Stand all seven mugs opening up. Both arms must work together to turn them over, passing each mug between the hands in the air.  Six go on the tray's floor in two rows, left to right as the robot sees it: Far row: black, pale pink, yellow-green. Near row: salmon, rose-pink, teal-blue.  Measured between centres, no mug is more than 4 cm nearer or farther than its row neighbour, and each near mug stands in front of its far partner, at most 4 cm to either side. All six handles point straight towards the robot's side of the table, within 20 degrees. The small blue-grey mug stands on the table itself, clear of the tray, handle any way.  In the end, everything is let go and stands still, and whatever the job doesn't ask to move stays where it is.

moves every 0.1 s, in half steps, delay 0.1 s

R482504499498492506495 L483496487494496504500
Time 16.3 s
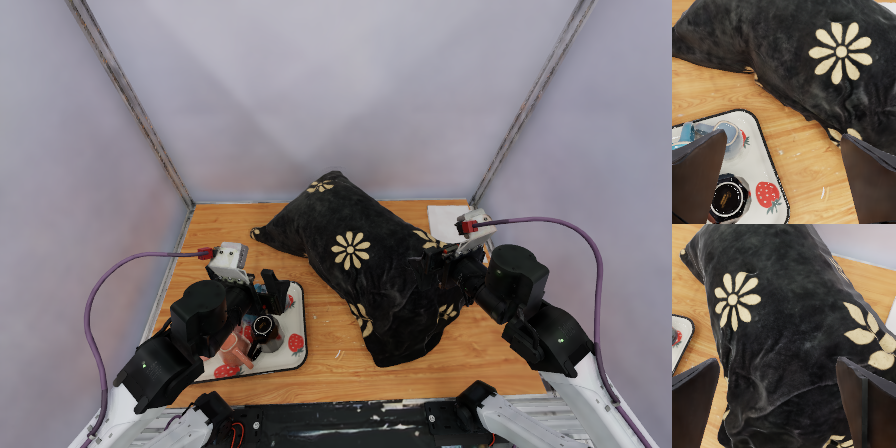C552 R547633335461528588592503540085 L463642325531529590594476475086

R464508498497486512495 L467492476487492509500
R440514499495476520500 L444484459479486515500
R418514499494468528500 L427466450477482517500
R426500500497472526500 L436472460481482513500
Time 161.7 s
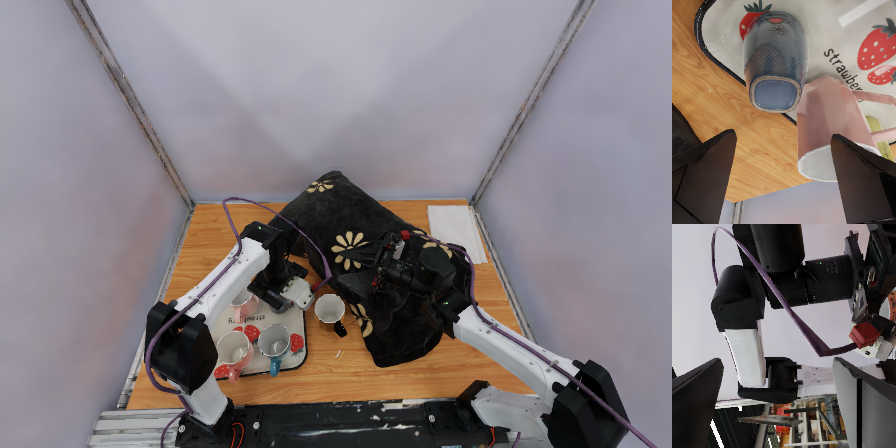C552 R501643333409501542493598482080 L456689341502600498446499416071

L494486504
L494492500
L496498498
hold
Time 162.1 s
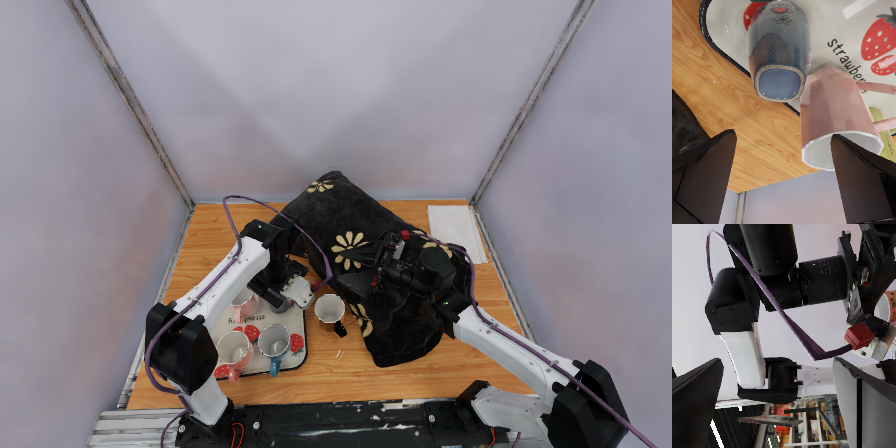C552 R501643333409501542493598482080 L456687341500600499445499416071

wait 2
L502526502
L504550504
L506580504
L506600506
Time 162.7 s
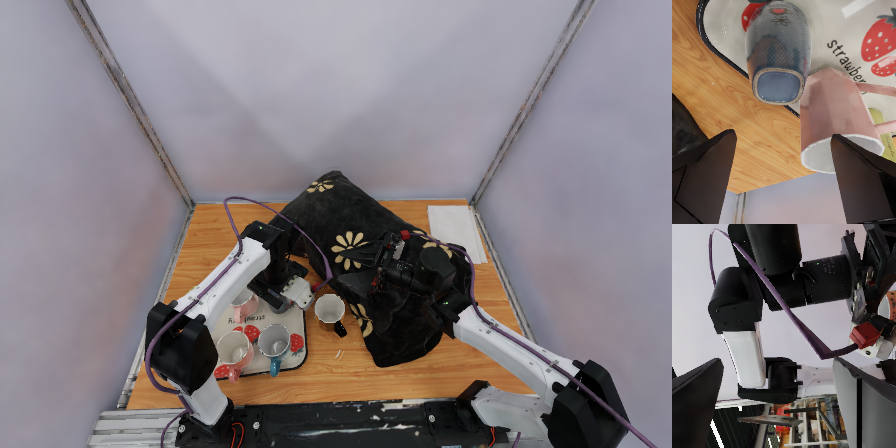C552 R501643333409501542493598482080 L455691341500600498445498416071

L507580510
L509566515
L509556513
L506552506
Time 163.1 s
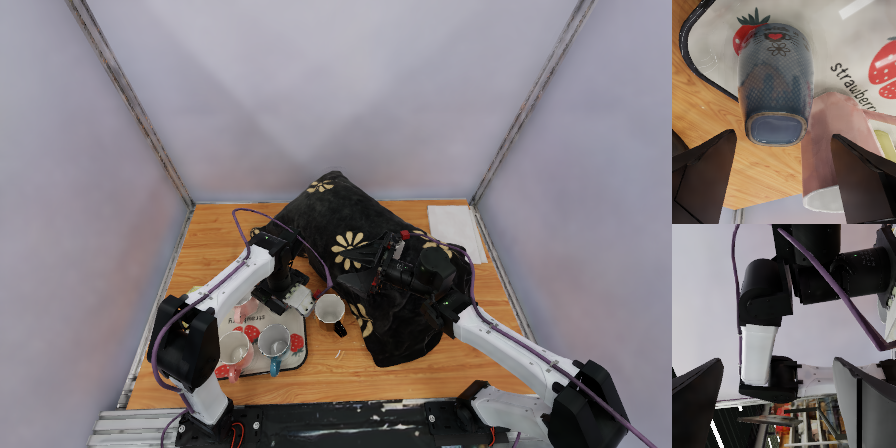C552 R501643333409501542493598482080 L456700342500600499445499416071

L504548502
L504540502
L504532502
L502528498500500500460
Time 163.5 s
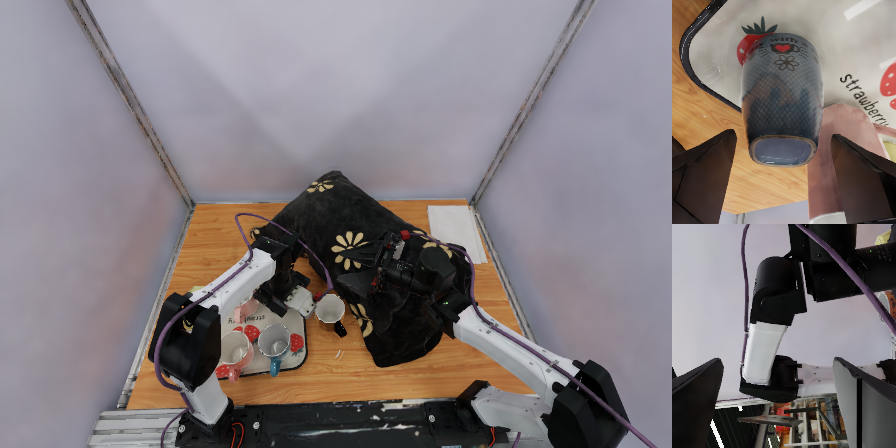C552 R501643333409501542493598482080 L456704342500600500445500416071

L500526496498500500460
L500524494498500500460
L500524492496500500460
L500524492496500500460
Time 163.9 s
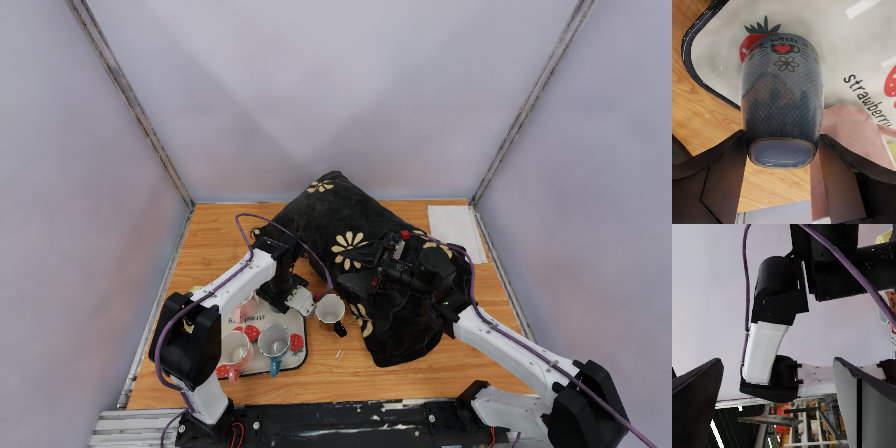C552 R501643333409501542493598482080 L456704343500600501445501416053

L499524490496500500460
L498492492
L498462492
L500424492498498496490
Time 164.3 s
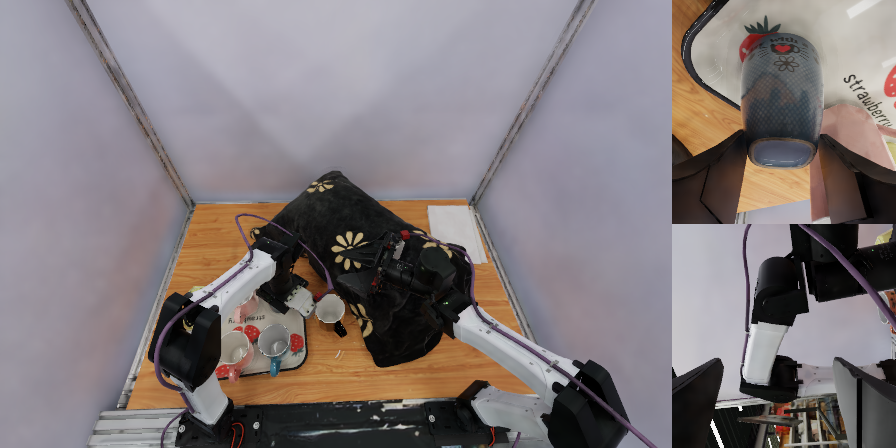C552 R501643333409501542493598482080 L456704342500600501445500416053

L502386496501498490490
L506378500509494474490
L504386496514492461490
L501396488517492451490
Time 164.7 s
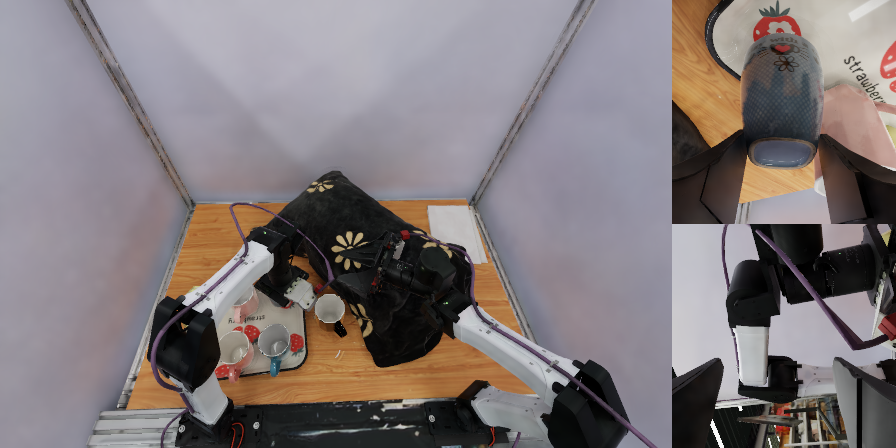C552 R501643333409501542493598482080 L457692343506600502446505416053

L501396490519490447490
L510400495521492443490
L516406497521494441490
L524410497523496439490
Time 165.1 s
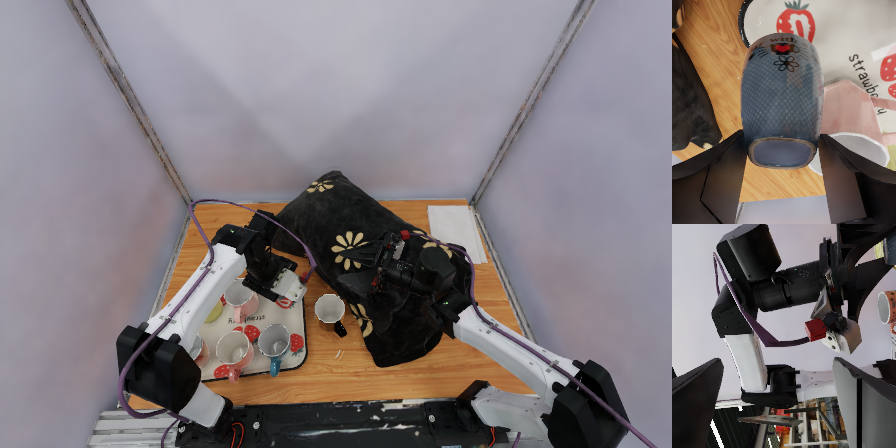C552 R501643333409501542493598482080 L455680342528595511456523413053

L526410497523496439490
L536410498527496437490
L542406502530496436490
L548406505530494434490
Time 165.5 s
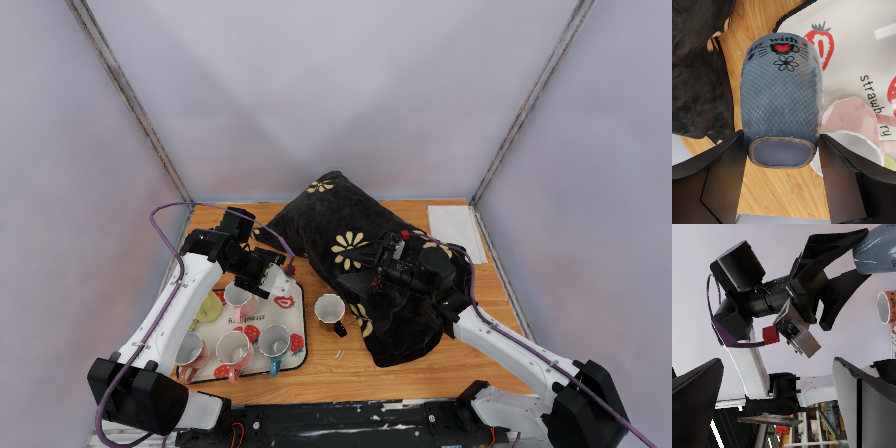C552 R501643333409501542493598482080 L456671341548585520467539414053

L552402507530494434490
L558402507530492432490
L562400507532494432490
L562396507534492432490
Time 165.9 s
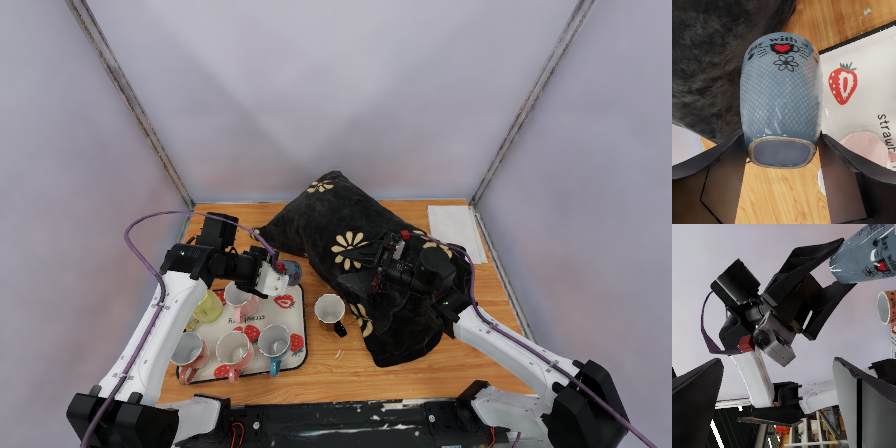C552 R501643333409501542493598482080 L461664340566569530483552417053

L562388509536492432490
L561384511536492432490
L562378509538494430490
L562376509538496432490
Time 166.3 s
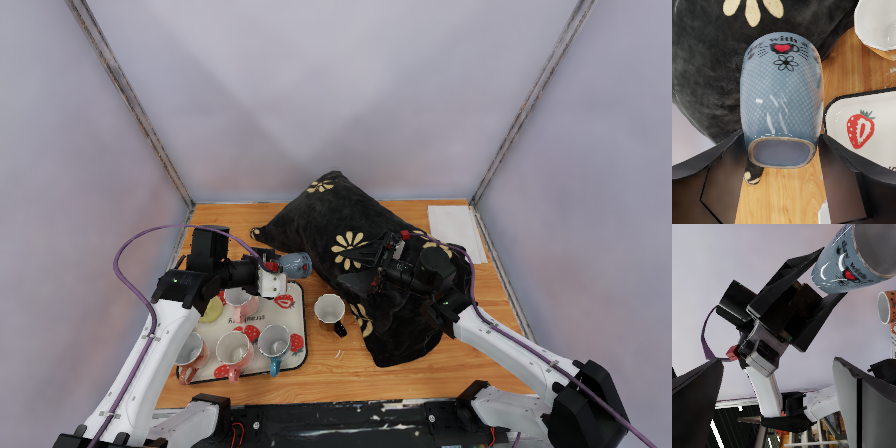C552 R501643333409501542493598482080 L468657339578544543508562422053

L562370505540498432490
L548382507496488426490
L534396506452480417490
L520410505413476411490
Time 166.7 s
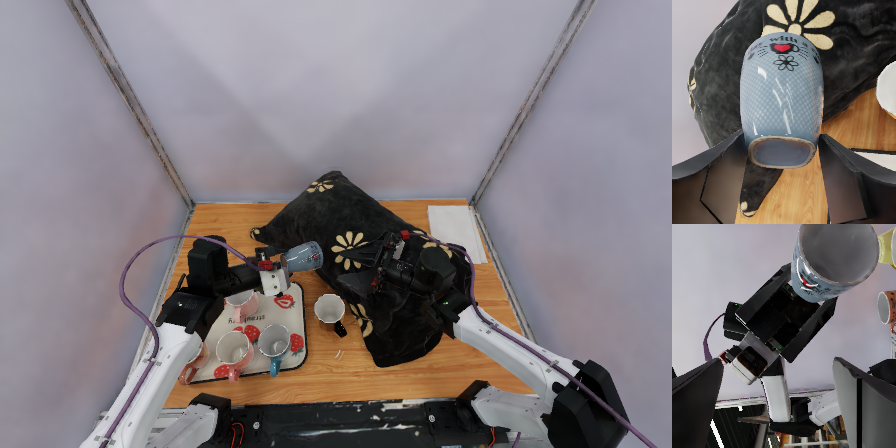C552 R501643333409501542493598482080 L473650340584526548529554421053

L514426503391474408490
L508426502381472407490
L508422498379472407490
L512420497379474405490
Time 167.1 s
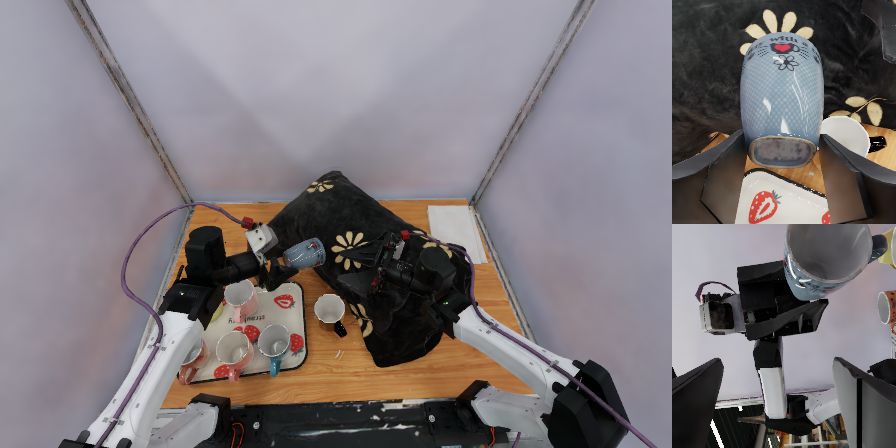C552 R501643333409501542493598482080 L474651341584524549554483418053

L512422497379476405490
L510424497377476405490
L508426496377476407490
L506432496375476407490
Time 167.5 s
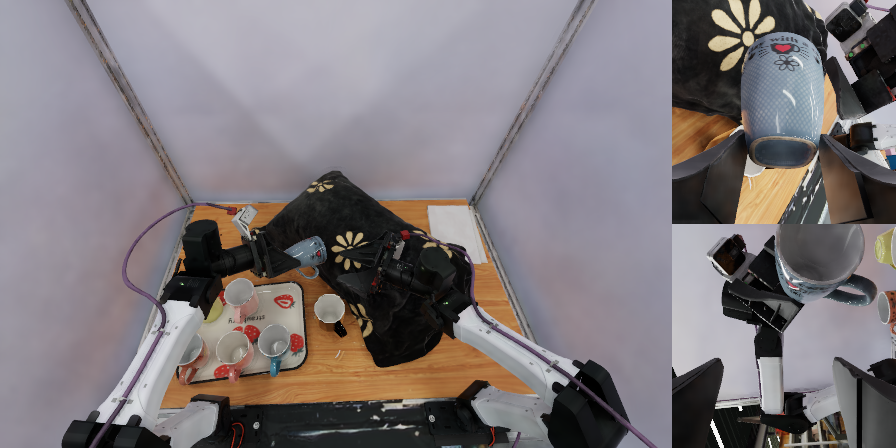C552 R501643333409501542493598482080 L474647341584521550540414469053

L504444494371476409490
L502454496408484431490
L500454498448492455490
L500452500483498473490
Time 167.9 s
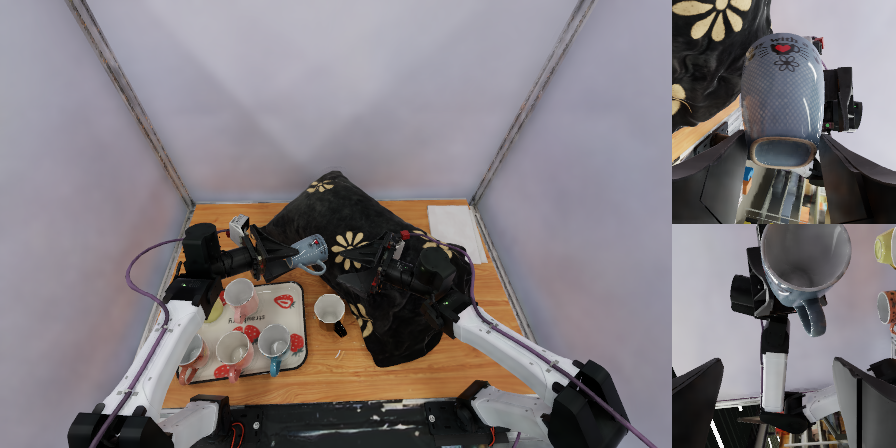C552 R501643333409501542493598482080 L475647341584522550514403518053

L498454498503502484490
L498460498509504488490
L498464496512504493490
L498468498514504495490
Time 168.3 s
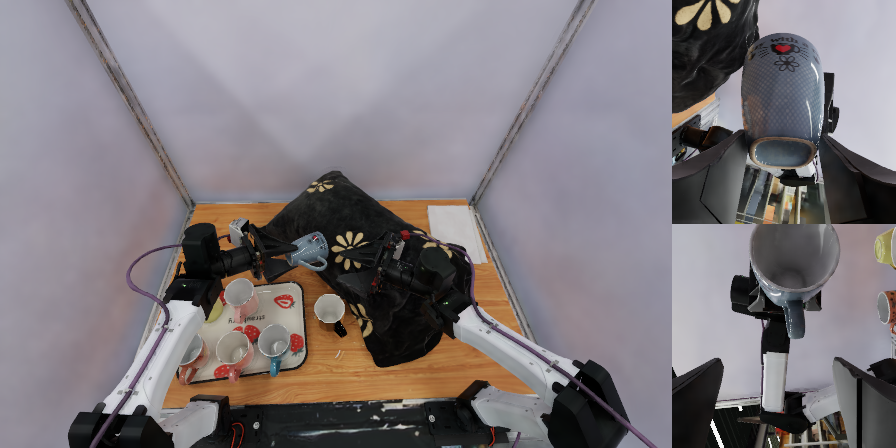C552 R501643333409501542493598482080 L475645341585519549509403523053

L498474498514502497490
L500480498512502499490
L500488498508500500490
L500492498
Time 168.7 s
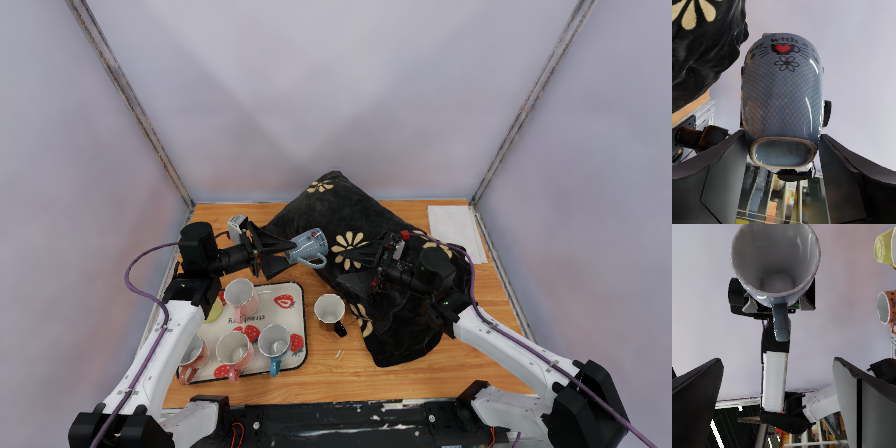C552 R501643333409501542493598482080 L475642341586515549507402518053

L500496498
L500496498
L500496498
hold
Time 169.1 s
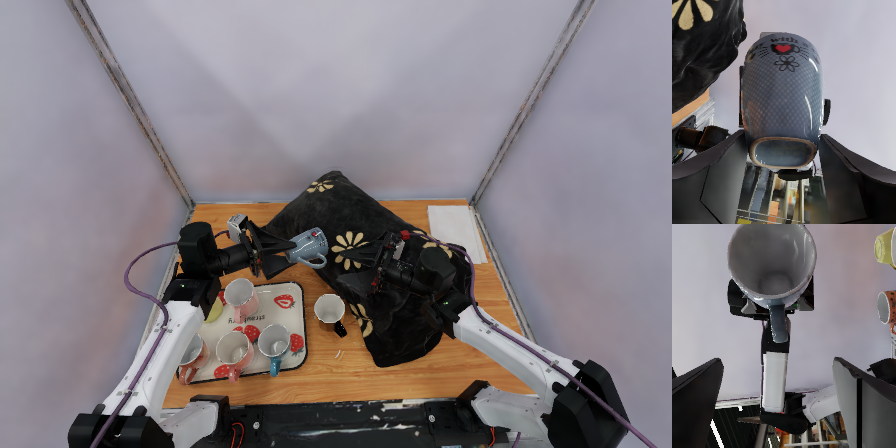C552 R501643333409501542493598482080 L475641341586515549507402517053

hold
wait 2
L500502502
hold
hold
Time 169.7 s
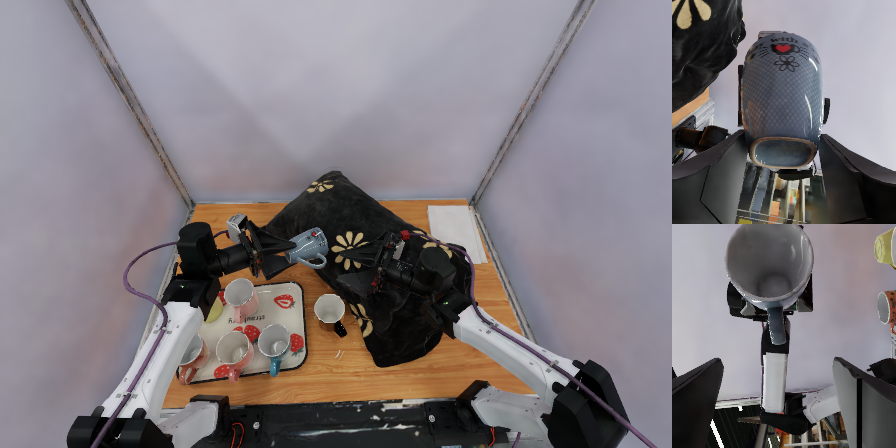C552 R501643333409501542493598482080 L475641341586515549507402517053

hold
hold
hold
hold
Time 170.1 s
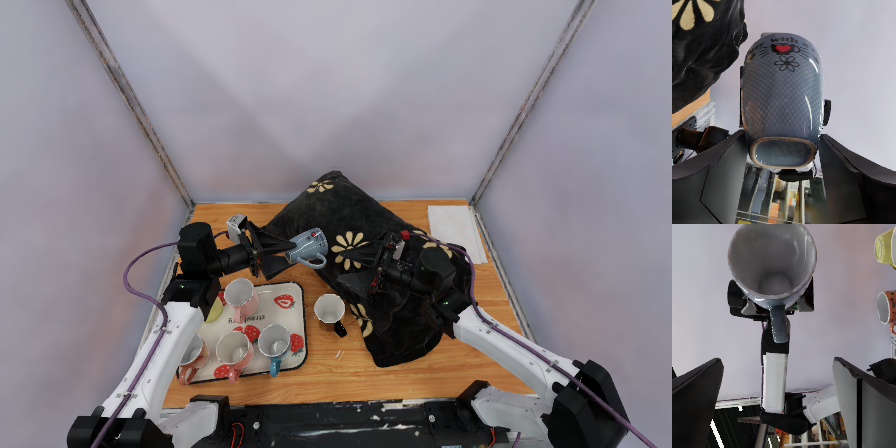C552 R501643333409501542493598482080 L475642341586515549507402518053

hold
R474492495500502498500
R447486489500504496500
R430484494502506496500
R422478504504504498500
R441486523504508498460
